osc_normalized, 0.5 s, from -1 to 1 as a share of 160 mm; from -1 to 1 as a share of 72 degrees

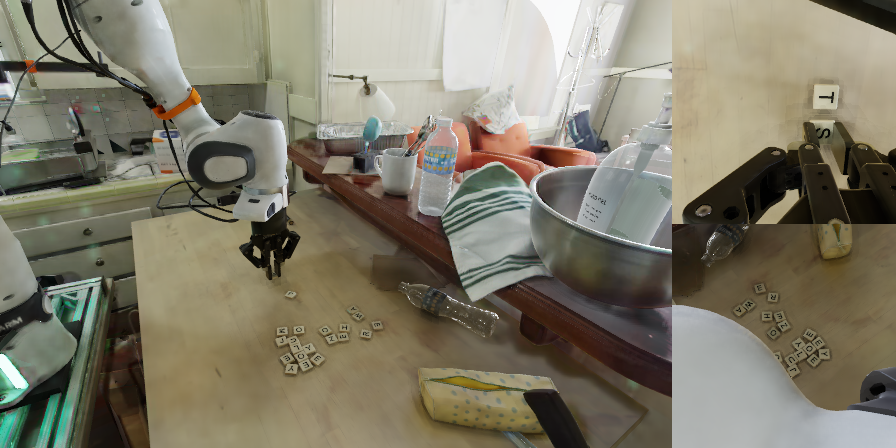R 446 29 25, 0 1 -100, 99 12 0, 17. Camera 300 -608 472, 38 81 -45, 91 -42 1

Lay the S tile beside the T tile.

[0.000, 0.003, -0.009, 0.000, 0.000, 0.000, 0.99]
